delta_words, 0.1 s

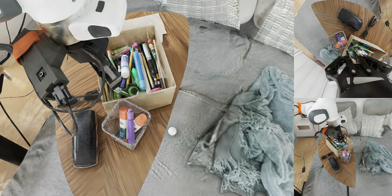R -80 446 269, 22 98 -2, -59 15 79, 22. Camera 648, 0 89 45, 100 0 0

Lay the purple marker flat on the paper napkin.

R right 10 down 5 near 9 tipnear 6 ccw 12 tipleft 4 open 1
